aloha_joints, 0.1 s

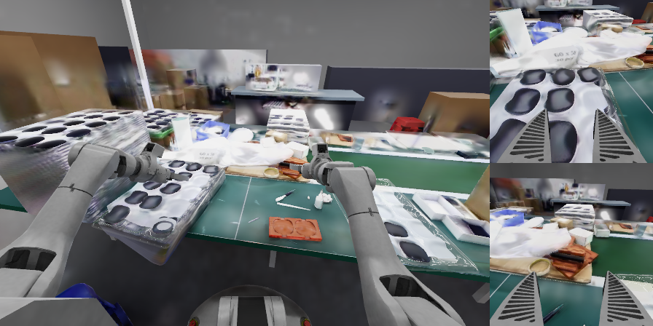R joints -67 -1 0 -101 0 -54 -1, 515 -247 164, 90 -3 -44, -2 -100 2, 119. L joints 62 30 1 -95 -9 64 -33, 466 310 140, 73 -25 -64, -32 -95 0, 83. Base. Camera -236 24 613, 87 0 -50, 0 -100 0
[1.077, 0.527, 0.010, -1.658, -0.155, 1.111, -0.568, 0.69, -1.178, -0.013, 0.007, -1.768, -0.007, -0.949, -0.011, 0.99, 0.000, 0.000, 0.000]

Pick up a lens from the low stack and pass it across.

[1.077, 0.527, 0.010, -1.658, -0.154, 1.111, -0.568, 0.70, -1.178, -0.013, 0.007, -1.768, -0.007, -0.949, -0.011, 0.99, 0.010, -0.001, 0.004]
